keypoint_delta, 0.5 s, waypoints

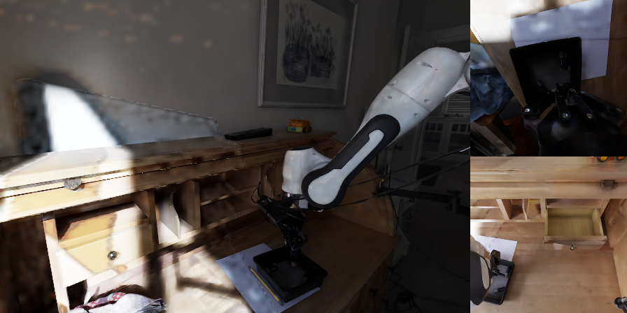R 180 458 664, -1 100 3, -33 -3 94, 10. Camera 539, 0 21 98, 100 0 0

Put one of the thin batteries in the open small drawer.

R516467495500500502506502484
